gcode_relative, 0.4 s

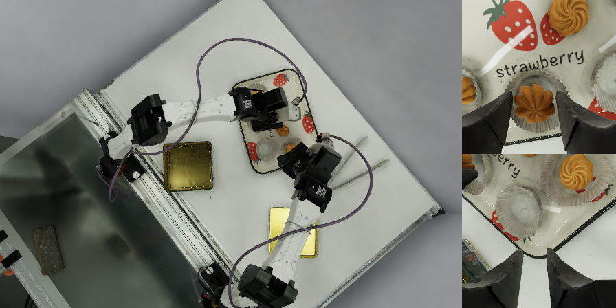R 436 -72 107, 25 46 -85, 24 -88 -40, 25. L 482 80 53, 38 -26 -89, -57 -82 0, 42. Camera 268 -4 957, 5 7 -100, 78 -63 0

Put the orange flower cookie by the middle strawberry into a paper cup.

T1 G91 G1 X-26.4 Y-37.3 Z6.6 A-3.9 B-2.1 C-2.7 S25.6
T2 G91 G1 X-0.8 Y0.0 Z-0.7 A0.1 B0.0 C0.0 S55.1
